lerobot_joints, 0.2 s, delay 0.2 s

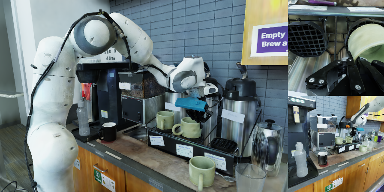R joints -11 10 -8 -115 10 141 -24, 625 -193 178, 29 0 -96, 2 100 0, 8. Camera -215 -558 498, 74 64 -19, 65 -76 -2
{"j1.pos": -10.9, "j2.pos": 9.6, "j3.pos": -7.7, "j4.pos": -115.3, "j5.pos": 9.5, "j6.pos": 140.8, "j7.pos": -23.9, "grip.pos": 9}

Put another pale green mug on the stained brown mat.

{"j1.pos": -12.1, "j2.pos": -0.2, "j3.pos": -8.1, "j4.pos": -123.9, "j5.pos": 8.8, "j6.pos": 139.3, "j7.pos": -27.2, "grip.pos": 0}
